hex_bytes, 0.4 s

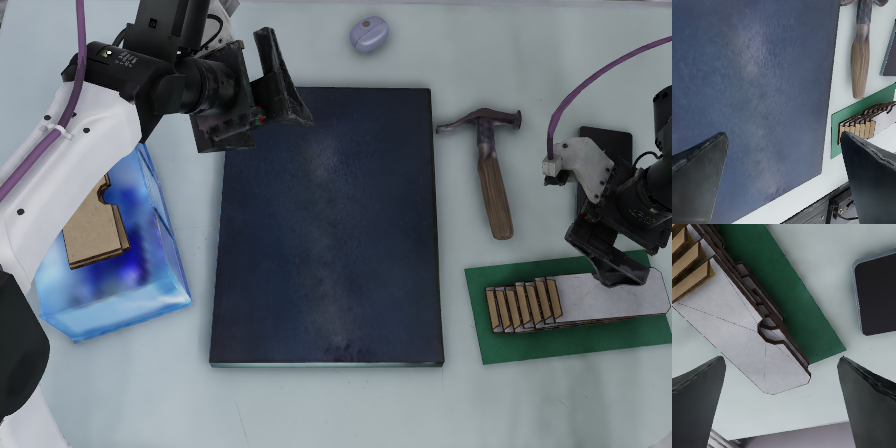R 345 794 303, -23 97 2, 48 10 87, 84. L -73 705 426, 52 75 41, 82 -57 1, 84. Camera 880, 0 92 39, 100 0 0

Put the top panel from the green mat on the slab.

7EE68085189787E4A9000800800800800800800050
